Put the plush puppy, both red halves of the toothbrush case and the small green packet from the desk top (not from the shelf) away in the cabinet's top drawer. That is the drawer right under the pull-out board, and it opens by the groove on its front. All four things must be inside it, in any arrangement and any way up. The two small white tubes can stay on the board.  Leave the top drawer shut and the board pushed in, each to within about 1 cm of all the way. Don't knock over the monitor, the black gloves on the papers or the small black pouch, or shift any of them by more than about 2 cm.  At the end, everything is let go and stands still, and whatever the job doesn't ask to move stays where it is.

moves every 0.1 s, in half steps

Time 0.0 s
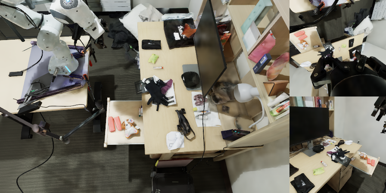C564 R453704443525592529511467594088e322642461

R507522481497504503500
R512546462493510506500
R519566443490514509500
R518558447490512509500
R519562443488514508500
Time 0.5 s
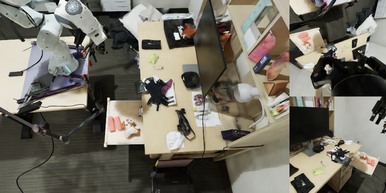C564 R455712438522594526516470594088e327640461

R523562438486516510500
R524570432486518510500
R519556445488514508500
R519558443488514508500
R521562438486516508500
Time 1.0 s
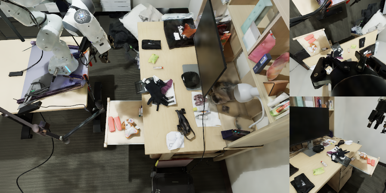C564 R458723429518597518525477594088e336636461

R522568429486518510500
R517556442488514508500
R520558441488514508500
R521560438486516510500
R525566428486518510500
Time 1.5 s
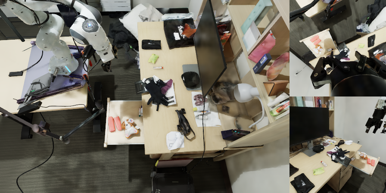C564 R461735420514598511533485593088e347633460

R523552440488514508500
R524554436488514510500
R526556431486516510500
R529562423485518511500
R524550436486514508500
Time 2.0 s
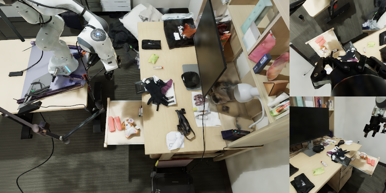C564 R463746411509599504541492591088e360632458

R527554435488516508500
R528558431486518508500
R529564423486520508500
R525552435489516507500
R524554432490518505500
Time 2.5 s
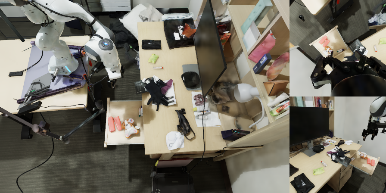C564 R466757402505600498550499587088e375633456

R526558431490520505500
R526564424489522502500
R523552438490518503500
R526556437493520502500
R529560436494524498500
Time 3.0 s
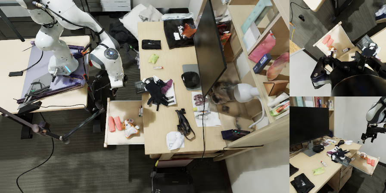C564 R468768392502600493558505581088e388636453

R529566428493528495500
R525554439494522498500
R524558436495524496500
R527560435496528494500
R528566427495532492500
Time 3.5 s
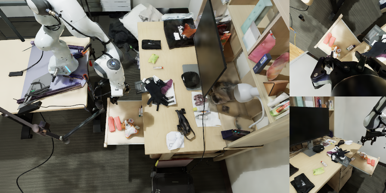C564 R470779382502600490570505572088e400642449

R525554441496526494500
R525560439497526492500
R530562439497528490500
R530570432496532488500
R525556445497526490500
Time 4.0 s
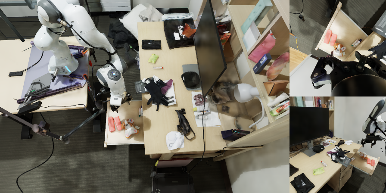C564 R472790372504599488580504559088e410649444

R526560443498528489500
R529562440499530487500
R530564437499532485500
R527554446498526489500
R525550450498524489500
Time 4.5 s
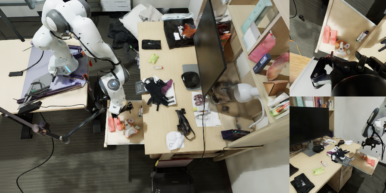C564 R473801363507599486589500546088e416658438

R525542456497522490500
R526536461500520489500
R524532464499518491500
R523526468499516491500
R521522472499514491500
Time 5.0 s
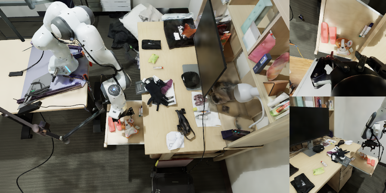C564 R474807357509599485593497537088e420664434

R520518475499512491500
R519516477498512493500
R519516477498512493500
R519516479498512493500
R517512483498508493500
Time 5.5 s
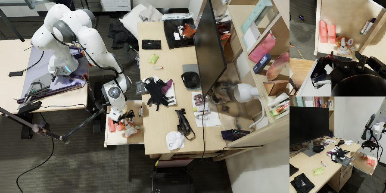C564 R475810355510598484594496533088e421667432

R516508487498506493500
R515504489498506493500
R514500490500504494500
R514500492500504496500
R514500492500504496500
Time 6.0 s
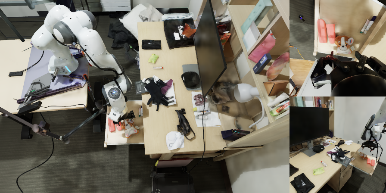C564 R476810354511598484595495531088e421668431

R511500493
R508502495
R503502497
hold
hold
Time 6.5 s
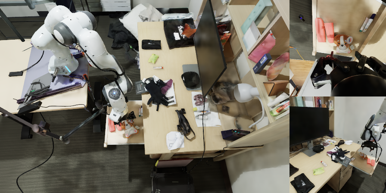C564 R477811353512598484595494530088e422669430

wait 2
R507528498
R515556495500496500500
R518566492
R516578487
R515578482
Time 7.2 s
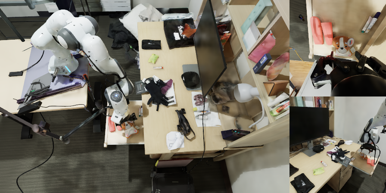C564 R479820353512598484595493530088e424675427

R513570482
R512550485
R512540485
R511532487
R511528489
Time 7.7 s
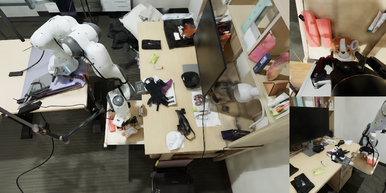C564 R480829352512598484595494530088e427683424

R508526490
R505524491
R505522491
R505520493
R505518493
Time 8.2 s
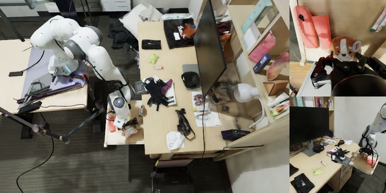C564 R481833351512598484595493530088e427687423

R504514495
R504510495
R504506495
R503502497
hold
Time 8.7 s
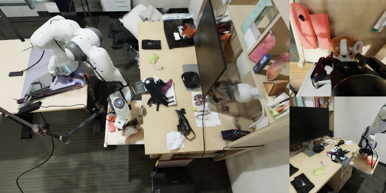C564 R481835350512598484595493530088e428689422

hold
hold
R499500497500496500460
R499500497500496500460
R498500499500496500460
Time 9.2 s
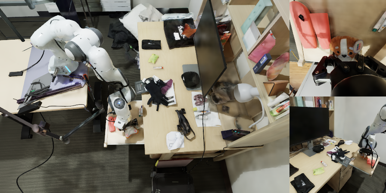C564 R482835350512598484595493531071e428689422

R500500500500498500460
R500500500500500500460
R499502502500500500460
R499502502500500500460
R499502502500500500460
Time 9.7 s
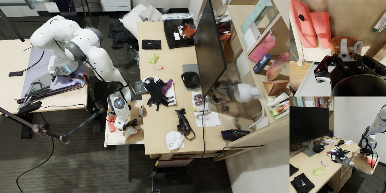C564 R482835350512598484595493532062e428689422

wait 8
R497468503
R496436505
R503402499501506503490
R505376491500510506490
R519372473501522515490
R533378457503534520490
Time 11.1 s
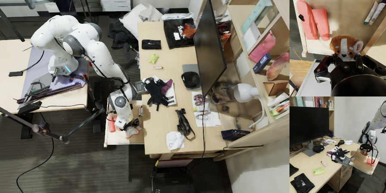C564 R485821346511598483596494527062e428683426

R550404448501540520490
R561428442499542515490
R554454443495538513490
R557474440493538508490
R566484439492540503490
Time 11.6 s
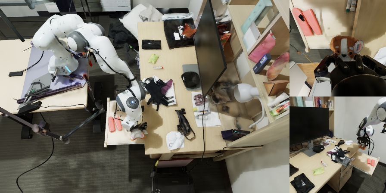C564 R496809338504598483600496504062e431686430

R555488450493534502490
R565490452491534496490
R573492453490538492490
R559492462494532493490
R561494463495532492490
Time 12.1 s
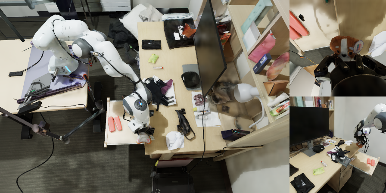C564 R508809331507597477598490485061e433698428

R561494463493532489490
R558492464493530489490
R550504470495526492490
R539512476496520494490
R529516479497518497490
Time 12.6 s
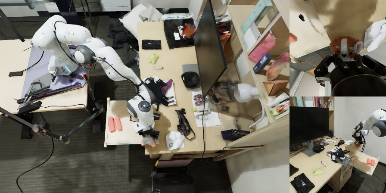C564 R517811327511596474594481472061e433708425

R522514483498514499490
R519508484497512501490
R516500487497510501490
R515498489497508501490
R514498490499508504490
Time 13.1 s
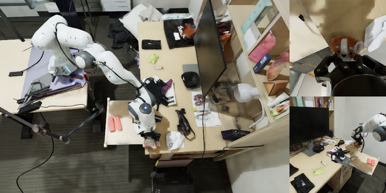C564 R520815325512595473593479469061e432716423

R514498492499508504490
R511496493499506504490
R508496495499506504490
R504494495498506506490
R501494496498506506490
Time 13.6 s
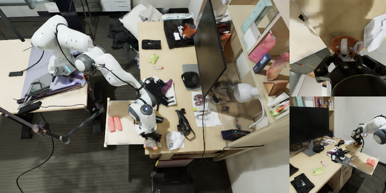C564 R521816324513595473592478467061e430720421

R501492498498504506490
R500492500498504506490
R497492501498504506527
R497492501498504506527
R497494501498504506527
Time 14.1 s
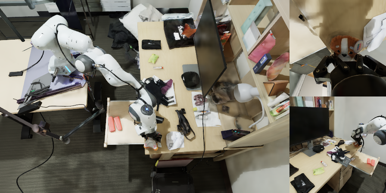C564 R521816323512595473592479467072e430721420

R497494501498504506520
R500494500497502503511
R500496500
hold
hold
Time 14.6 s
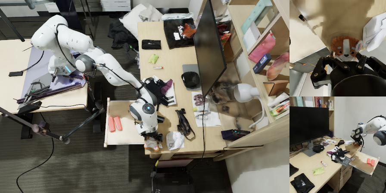C564 R522815324510595471592480466088e430722421

R496500499
hold
hold
hold
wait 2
R503496499
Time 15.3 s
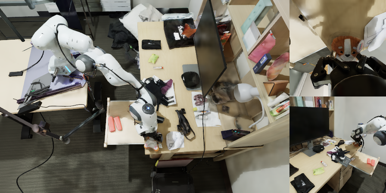C564 R521815324510595471592480466088e430722421

R503496499
R502496501
R500496500
hold
hold
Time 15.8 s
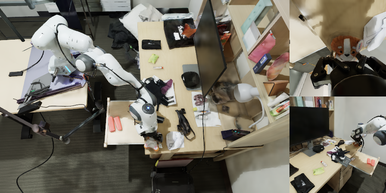C564 R521815323510595471592479466088e430721421

hold
hold
hold
hold
hold
R497458514
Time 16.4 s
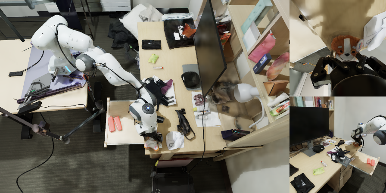C564 R521814323510595471592479465088e431719422

R492416527
R467398547496492509500
R438396567494486517500
R410432573490478526500
R384476574487476534500
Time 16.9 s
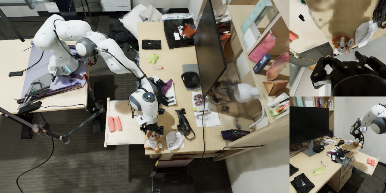C564 R519798330508593465595482475088e436699433

R385512555491484529500
R390520542488482525468
R399514535486478525468
R413504527488478521471
R415500528491478518481
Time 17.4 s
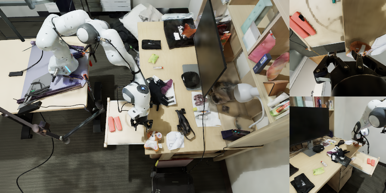C564 R501804340497591459599498488061e438688445

R415500528494478515490
R411500526495478513500
R407502525498478510500
R405504524501480509500
R410506524506480507500
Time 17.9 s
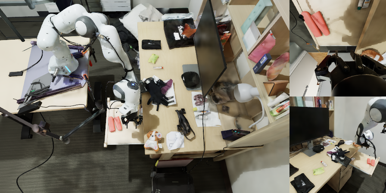C564 R484808346494590457600507501056e436681450

R414508523509482504500
R419508523513482501500
R421508517514484497500
R420508513517484496500
R420508508517486496500
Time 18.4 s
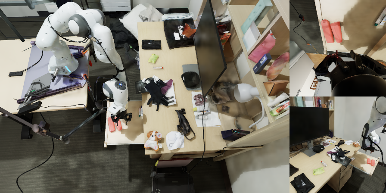C564 R467814353495593464599510512056e431674445

R426506504515488495500
R448498497511490493500
R459496495509492493500
R467496492508494495500
R468496488508494495500
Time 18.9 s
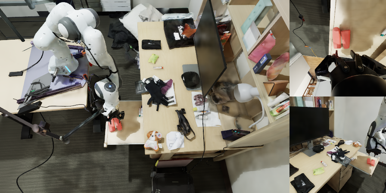C564 R455817357498596472598508519056e425668437

R471496485506496496500
R475496480504496495500
R481494478
R483494477501498496500
R485494477
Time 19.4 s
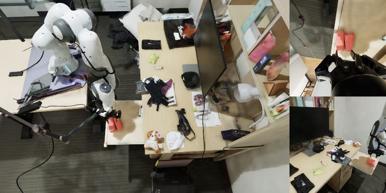C564 R451818359499597475597507523056e421666433

R486496475501500496500
R486496475
R489494472
R494492470
R499490468
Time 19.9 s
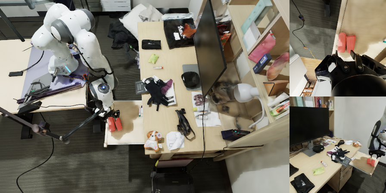C564 R448819360499597476597506524056e420665431

R501490468
R501490468
R501492470
R503496475
R506500485
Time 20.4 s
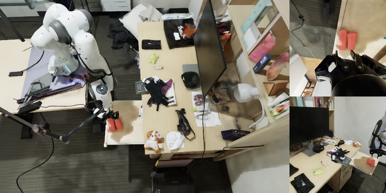C564 R448817356501597475597505523056e418665430

R507504494
R506506500
R503506503
R499506502
R498506499
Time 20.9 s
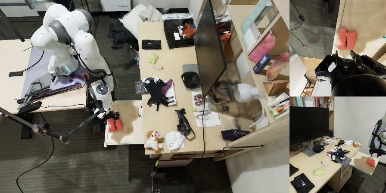C564 R449817356502597475597504523056e418665429

R498506499
R498506499
R498504499
hold
hold
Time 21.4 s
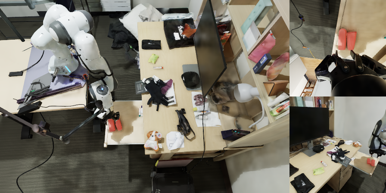C564 R449818356501597475597505523056e419666429

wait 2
R496524488
R495546474502502501500
R495546474
R495556473
R500558477
R505556481
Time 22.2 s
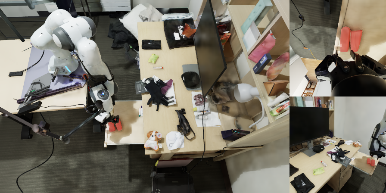C564 R447826353499597476597506522056e421672425

R508540486
R508534486
R509528486
R509526488
R507522488498500495500
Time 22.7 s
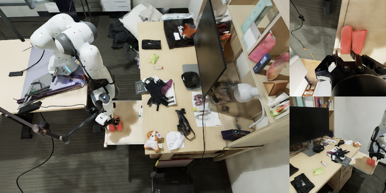C564 R447832351498597477597507521056e422678422

R506522489498500495500
R508522490498500495500
R508516490498500495500
R510514491496500494500
R511512493497500492500
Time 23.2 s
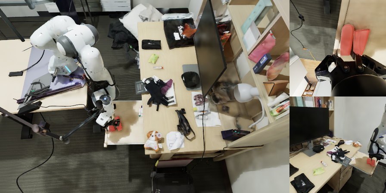C564 R447835350498597477597507522056e423680421

R513508494497500492500
R512508496498500493500
R510504495498500495500
R508502495498500495500
R506502496498500495500
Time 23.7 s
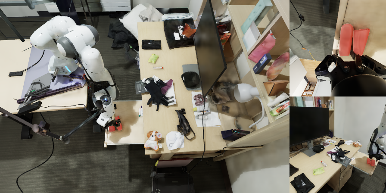C564 R448836350498597477597507522056e423681420

R505502498498500495500
R505502498498500495500
R503502497
hold
hold
hold
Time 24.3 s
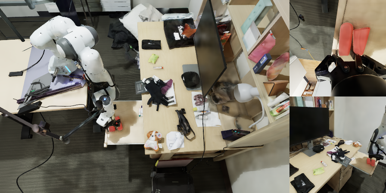C564 R449836350500597476598505522056e422682419

hold
hold
R501498503500500500460
R499498502500502500460
R499498502500502500460
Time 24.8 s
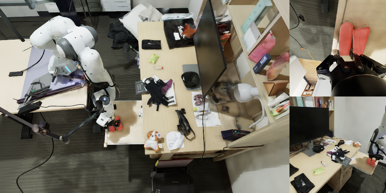C564 R449836350501597476598505522044e422682419

R499498502500500500460
R499498502500500500460
R499498502500500500460
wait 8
R500462506
R500426511
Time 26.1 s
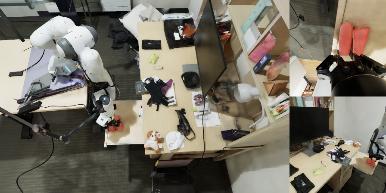C564 R449835350501597476598504521044e423681421

R526398510497498507490
R550382510496496516490
R572402512495496524490
R588428512493498525490
R591454502490498526490
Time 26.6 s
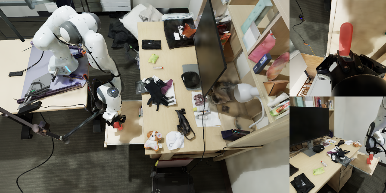C564 R461818352495596472596513526044e427673435

R566478489492498522490
R564486473488498525490
R565488463488498527490
R578484459484498530490
R569486464486498527490
